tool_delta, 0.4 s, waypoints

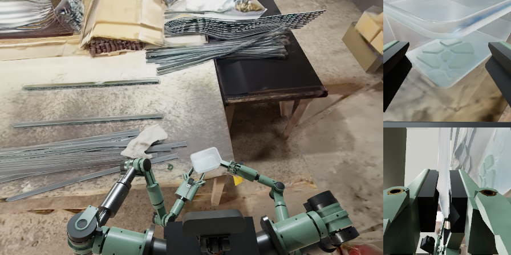R 153 1243 557, -90 0 43, 0 100 0, 8. L 6 1269 515, 43 26 87, 90 -1 -44, 60. Camera 1321, -2 84 55, 100 2 0

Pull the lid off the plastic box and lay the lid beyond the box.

R500500500499500500492 L501500505500500500502
